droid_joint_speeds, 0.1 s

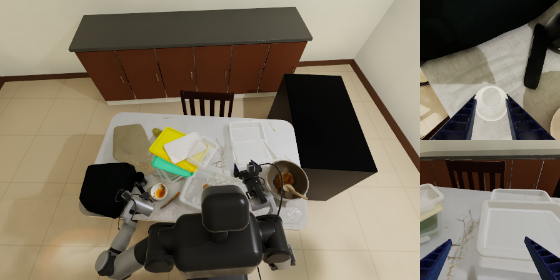R joints 11 -19 6 -136 -10 39 -80, 438 -210 173, 96 16 -25, 16 -99 -2, 103. L joints 15 54 3 -129 26 87 14, 264 452 36, 30 37 -88, 77 -64 0, 41. Camera -88 31 1330, 52 -4 -85, -7 -100 0

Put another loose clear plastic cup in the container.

[0.00, 0.00, 0.00, 0.00, 0.00, 0.00, 0.00, 0.00, 0.01, 0.07, 0.14, -0.13, 0.17, 0.14, 0.00, 0.64]
